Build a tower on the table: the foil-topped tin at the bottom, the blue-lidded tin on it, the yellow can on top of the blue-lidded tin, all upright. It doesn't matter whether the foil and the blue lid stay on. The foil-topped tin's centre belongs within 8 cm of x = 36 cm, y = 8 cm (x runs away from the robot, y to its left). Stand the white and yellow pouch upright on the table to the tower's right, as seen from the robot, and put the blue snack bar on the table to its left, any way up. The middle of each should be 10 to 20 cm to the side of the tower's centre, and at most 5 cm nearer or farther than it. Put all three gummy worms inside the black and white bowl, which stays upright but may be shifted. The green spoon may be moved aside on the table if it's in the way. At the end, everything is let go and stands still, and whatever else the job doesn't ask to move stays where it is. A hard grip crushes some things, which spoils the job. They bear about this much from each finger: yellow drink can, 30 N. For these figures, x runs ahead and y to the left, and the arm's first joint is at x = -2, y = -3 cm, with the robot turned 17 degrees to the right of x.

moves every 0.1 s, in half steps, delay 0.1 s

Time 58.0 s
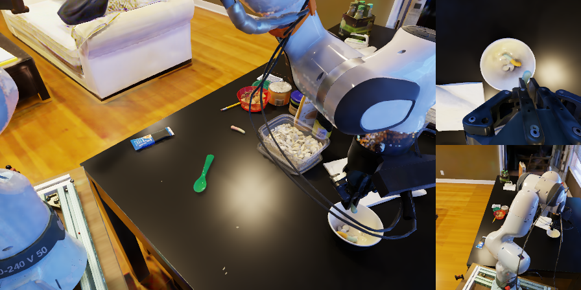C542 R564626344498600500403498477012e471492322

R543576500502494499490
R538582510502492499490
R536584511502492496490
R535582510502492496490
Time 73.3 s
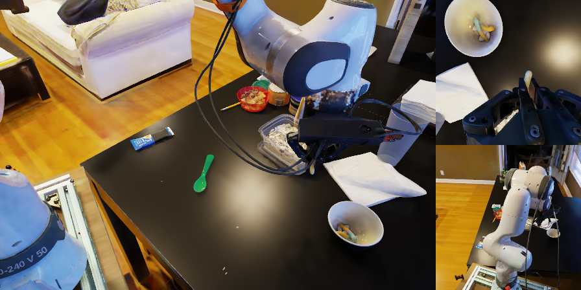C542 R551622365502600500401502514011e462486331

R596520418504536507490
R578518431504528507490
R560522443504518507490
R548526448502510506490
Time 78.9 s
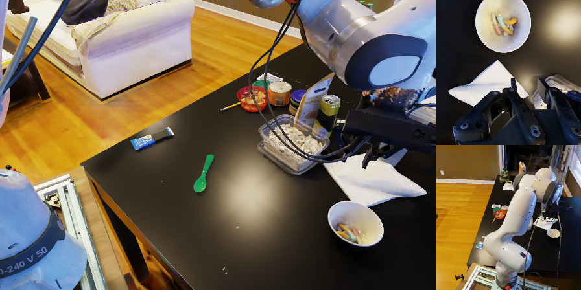C542 R571615370500599511409495541042e471494330

R505440665517532498518
R505440665517534498509
R505440665517534498500
R507442668516532497500
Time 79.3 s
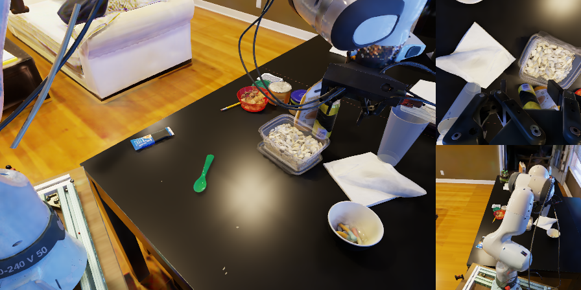C542 R571604397503598521415492552066e469494336

R509444669516530497500
R513450668516530497500
R516458666515528495500
R520486643513526497500
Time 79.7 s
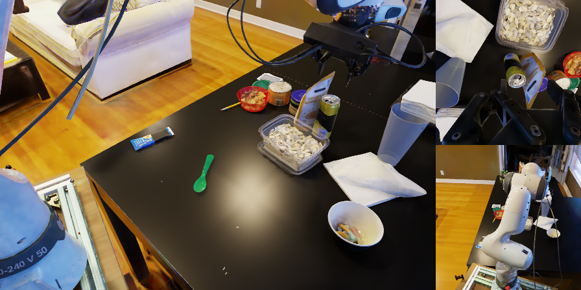C542 R569592422508595529421488561066e468495343

R526512623512524495500
R533544590507518496500
R537566568505514496500
R539572545502510496500
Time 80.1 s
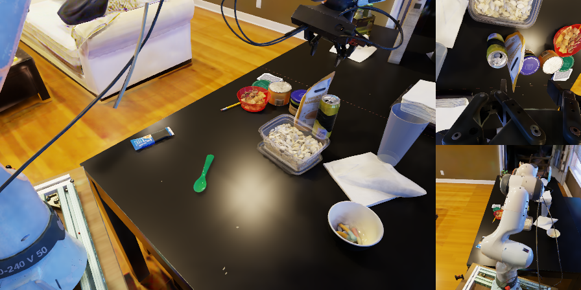C542 R569591439510594533426485566066e469499349

R537570534499510496500
R534552524499508496500
R528534518498508494500
R525520513499508493500
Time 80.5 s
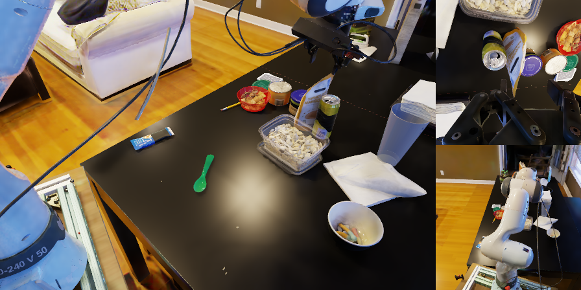C542 R571598443509594534427483566066e472505352

R520514511498508491500
R518514508496508493500
R516516507498508494500
R514516507498506494500
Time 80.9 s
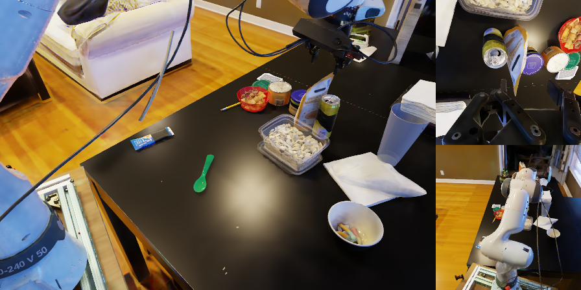C542 R572598444511593534428484567066e473506353

R511514504
R508508501
R504502499
R503498497
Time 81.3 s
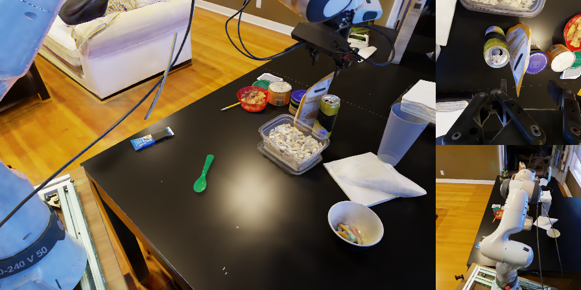C542 R573601445514593533429486569066e473508354

R500496497
R497498497
R496498498
R496500498
R496500498
R496500498
R496500498
R496500498
R496500498
R496500498
R496500498
R496500498
R496500498
R496500498
R497518503
R497536508
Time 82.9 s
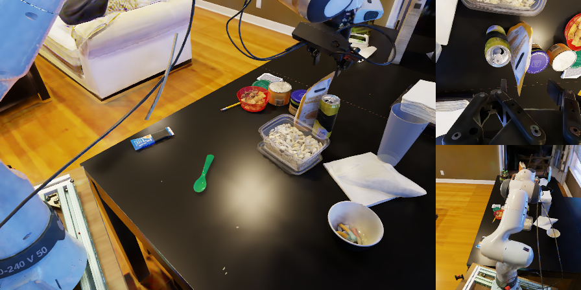C542 R574601445514593533429486569066e473508354

R499550514
R504558520
R508556525
R512550526
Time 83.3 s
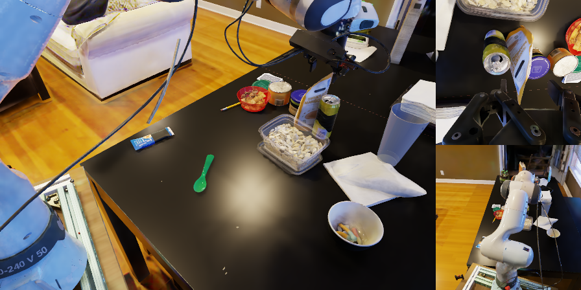C542 R572607445513594532429486569066e474510355

R517542525
R521536527
R523534527
R523532527
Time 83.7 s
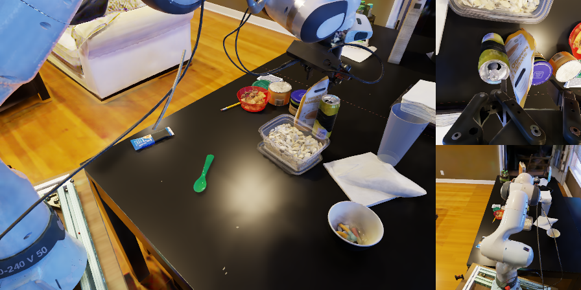C542 R572613446512594532429486569066e475514357

R521524524
R521514521
R518506518
R519502516
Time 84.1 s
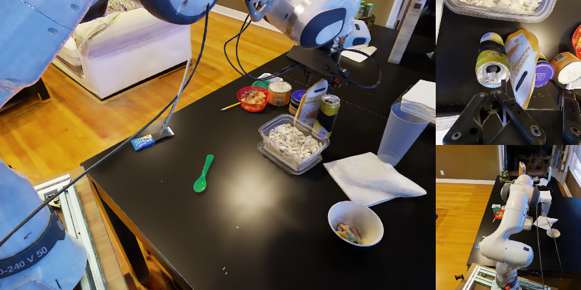C542 R572617447512594532429486569066e476517358

R516502515
R516504515
R513504512
R511506509
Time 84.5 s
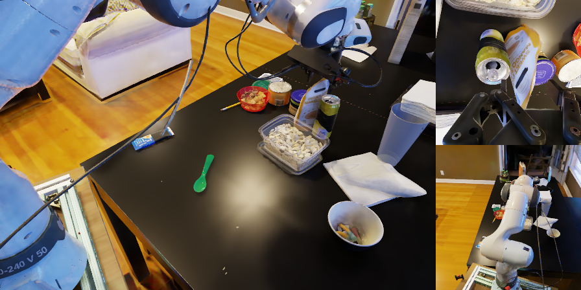C542 R574616449513593533428486568066e477518358

R507504505
hold
hold
R500496497
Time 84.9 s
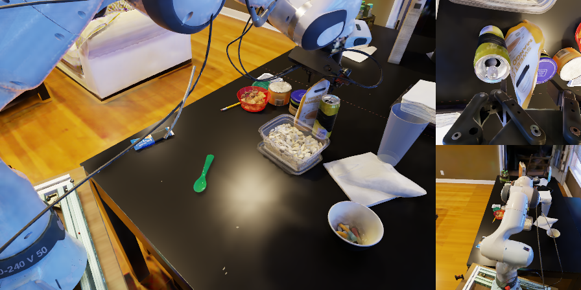C542 R575617450514593533429486569066e477520359

R499498496
R497498497
R496500495
R496500495
R496500495
R496500495
R496500495
R497498497
R497498497
R496498498
R496498498
R496498498
R497498497
R497498497498498501460
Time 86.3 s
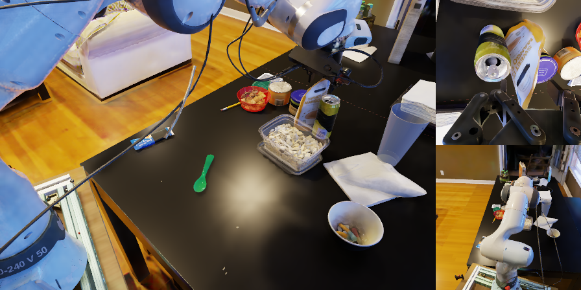C542 R575617450514593533429486569066e477520359

R497498497498498501460
R497498497498498501460
R497498497498498501460
R497498497498498501460
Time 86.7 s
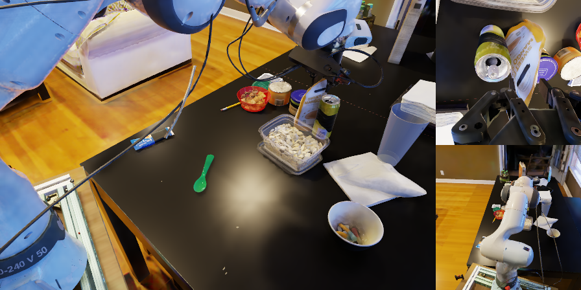C542 R575617450514593533429486569037e477520359

R497500497498498501468
R497500497498498501478
R499500498500500500485
R500500500500500500485
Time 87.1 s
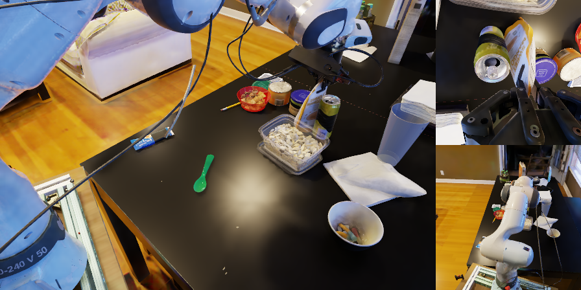C542 R575617449513594533429486569015e477519359

R500500500500500500485
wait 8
R500476500
R500454500
R500428500
R500412500
R499404498
R497406500
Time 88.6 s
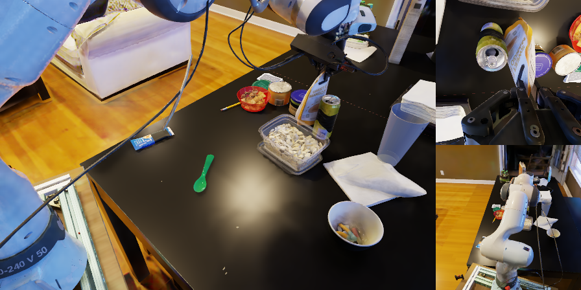C542 R575608449513594533428487568015e475515358

R484412490
R470420484
R436434465
R409444449
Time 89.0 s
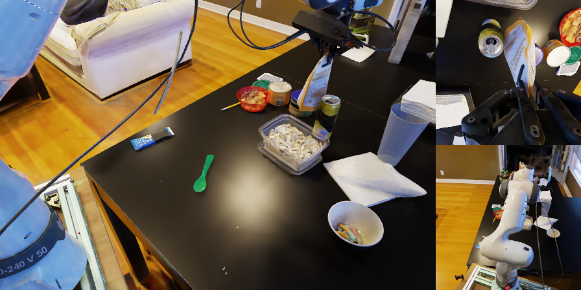C542 R573594449514594533427487567015e471507355

R386454432501500502490
R374460424504496502490
R359472407506482500490
R350482397507468499490
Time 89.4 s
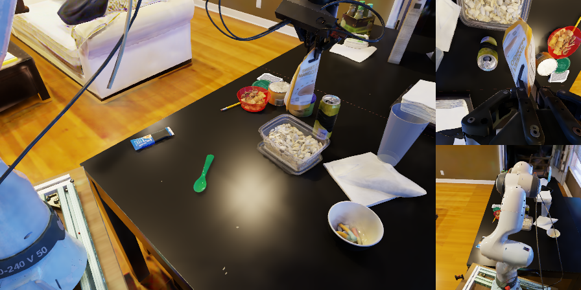C542 R559588440512594531427487567015e462493349

R348496385506460498490
R353504378507456496490
R359514376506454495490
R367522377506452492490
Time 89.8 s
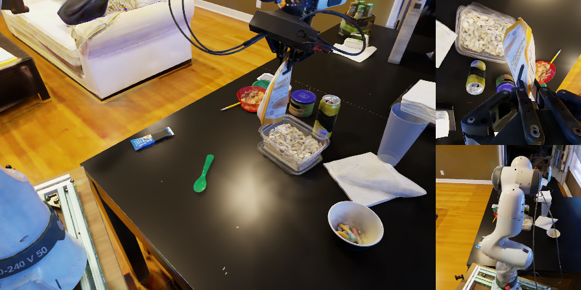C542 R537589423502594533415484551015e448480338

R379530377506454492490
R389538380508454491490
R402542383506456489490
R412544388506458489490
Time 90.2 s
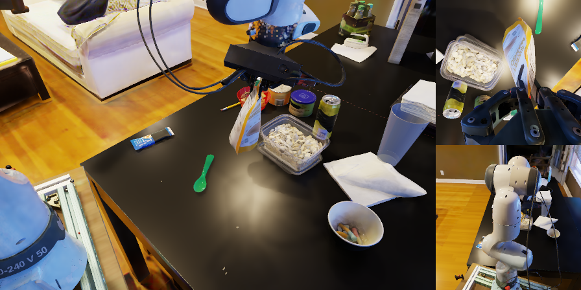C542 R515597401491594533405482526015e434473329

R436546413506466489490
R458546436506472489490
R487548466506482489490
R506552489505490490490
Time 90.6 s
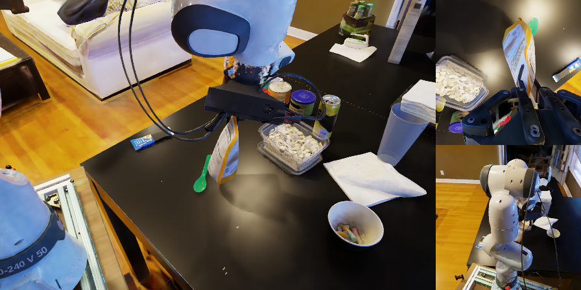C542 R503606388487594533402482512015e429471327

R521544506505496490490
R529538515505498490490
R532530522506500492490
R532524525506500492490
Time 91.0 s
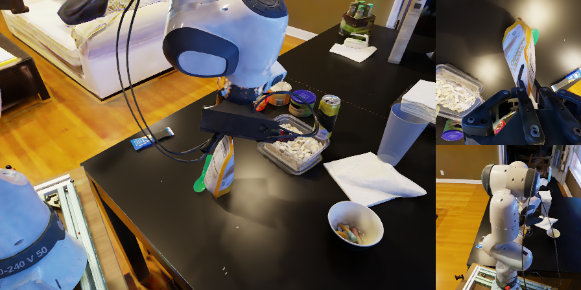C542 R501613384487594532402483509015e431472327

R531520526505500493490
R531518526503498492490
R530512529503498492490
R530506529505500493490
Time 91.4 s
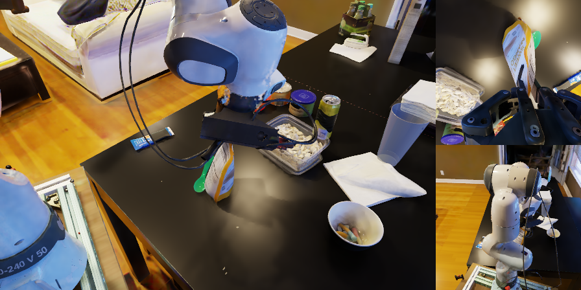C542 R501616384487594532402483509015e434473328

R530502529506500492490
R532500528506500492490
R532498528506500492490
R532498528505500493490
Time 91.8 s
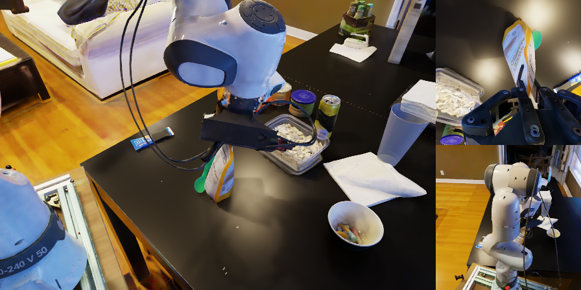C542 R501617384487594533402483509015e435473329

R528498526503500495490
R521500519
R513502512
R505502503
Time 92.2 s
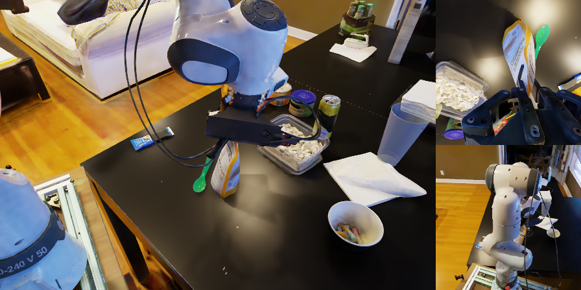C542 R504616388490593534401486509015e436473329

hold
hold
R499498496
R499498496
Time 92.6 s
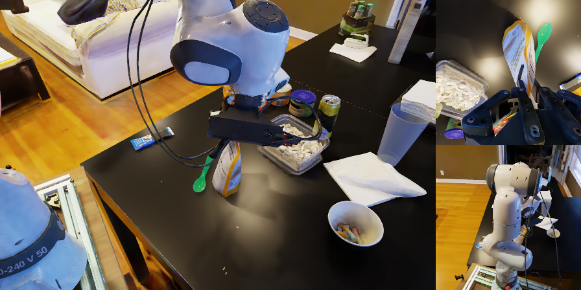C542 R505617388490593534401486509015e437474330

R499498496
R499498496
R499498496
R497498497
R497498497
R497498500
R497498500
R497498500
R496498498
R496498498
R497498497
R497498497500498500540
R497498497500498500540
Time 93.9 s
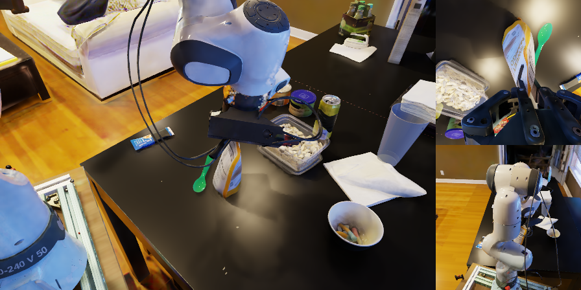C542 R505617388490593534401486509015e437474330

R497498497500500500540
R496498498500500500540
R496500498500500500539
R497500500500500500530
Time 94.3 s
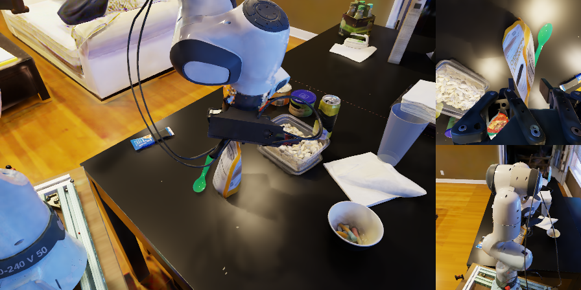C542 R505617388490593534401486508049e437474330

R498500501500500500520
R500500500500500500510
hold
hold
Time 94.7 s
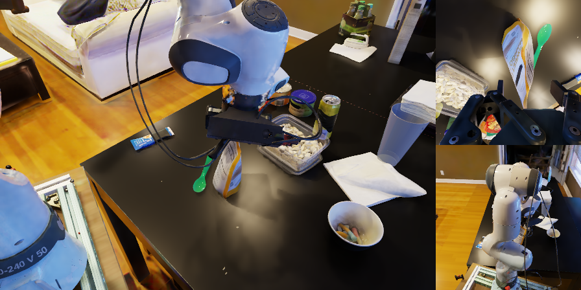C542 R505616388490593534401486508074e436473329

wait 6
R502478493
R505454485
R506428474
R507410465
R511410480494492502500
